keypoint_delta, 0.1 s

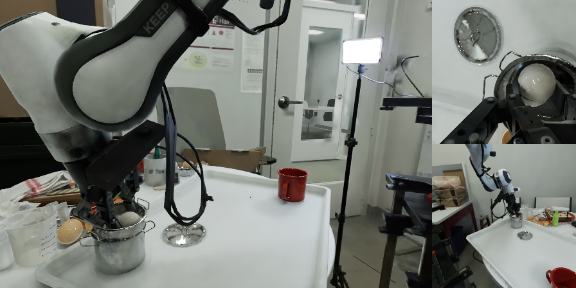R -166 237 447, 21 92 34, -39 40 -83, 39. Camera 323, 0 20 98, 100 -1 0

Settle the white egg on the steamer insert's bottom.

R503498499480518468509486533
